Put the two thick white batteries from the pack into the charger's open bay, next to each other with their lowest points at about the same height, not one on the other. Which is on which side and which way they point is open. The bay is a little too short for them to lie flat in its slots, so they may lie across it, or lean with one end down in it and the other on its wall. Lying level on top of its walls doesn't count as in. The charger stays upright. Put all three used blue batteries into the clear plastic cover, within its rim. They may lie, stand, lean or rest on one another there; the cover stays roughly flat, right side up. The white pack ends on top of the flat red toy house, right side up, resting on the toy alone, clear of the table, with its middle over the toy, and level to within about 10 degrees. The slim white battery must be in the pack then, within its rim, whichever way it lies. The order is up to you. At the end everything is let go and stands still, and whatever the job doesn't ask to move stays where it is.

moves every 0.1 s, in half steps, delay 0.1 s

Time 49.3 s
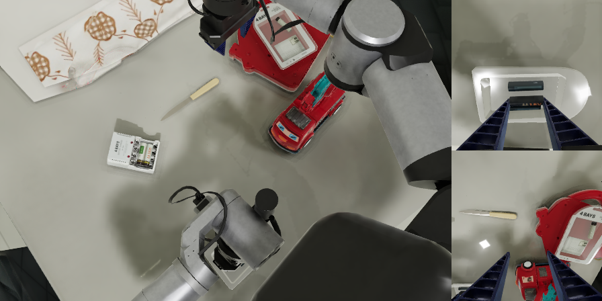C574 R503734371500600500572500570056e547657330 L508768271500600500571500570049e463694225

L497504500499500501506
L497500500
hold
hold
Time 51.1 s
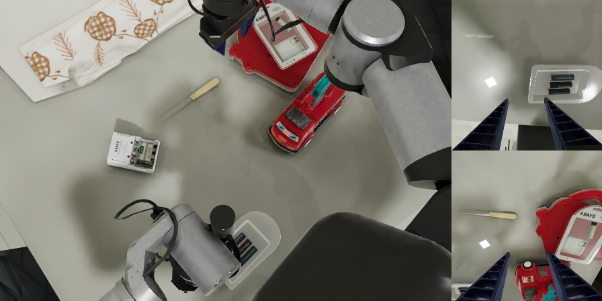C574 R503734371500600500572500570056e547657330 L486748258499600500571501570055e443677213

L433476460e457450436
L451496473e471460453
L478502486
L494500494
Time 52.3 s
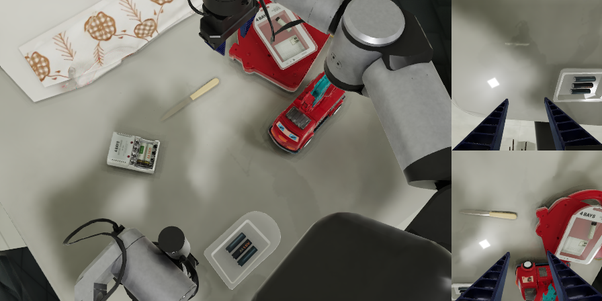C574 R503734371500600500572500570056e547657330 L475745252499600500571501570055e436670203

hold
hold
hold
hold
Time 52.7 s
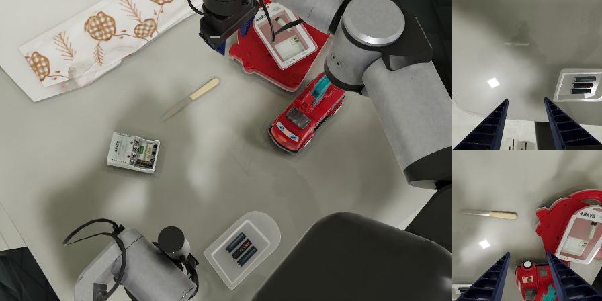C574 R503734371500600500572500570056e547657330 L475745252499600500571501570055e436670203

done
